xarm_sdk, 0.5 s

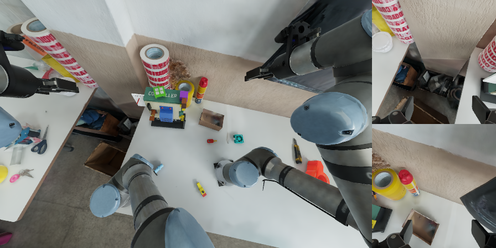R 374 -363 426, 49 0 -87, 1 -100 1, 87. L 380 363 421, 50 3 -87, -1 -100 -3, 87. Camera 69 6 762, 37 -13 -92, -15 -99 7
right.set_servo_cartesian([374.1, -362.9, 425.5, 179.4, -29.4, 1.0])
right.set_gripper_position(844)
left.set_servo_cartesian([380.1, 363.4, 420.8, -177.7, -29.9, -1.6])
left.set_gripper_position(844)

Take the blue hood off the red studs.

left.set_servo_cartesian([410.7, 231.3, 332.4, -175.3, -31.7, -8.8])
